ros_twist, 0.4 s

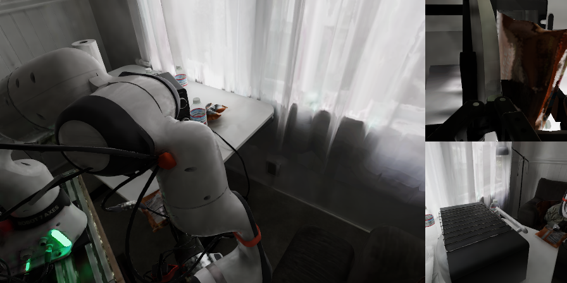R 268 -112 22, 11 99 14, -1 -14 99, 37. Camera 149 -575 627, 42 66 -62, 81 -58 -7

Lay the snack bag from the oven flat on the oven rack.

twist: {linear: {x: -0.001, y: 0.020, z: 0.083}, angular: {x: 0.17, y: -0.01, z: 0.00}}
gripper: {position: 0.038}
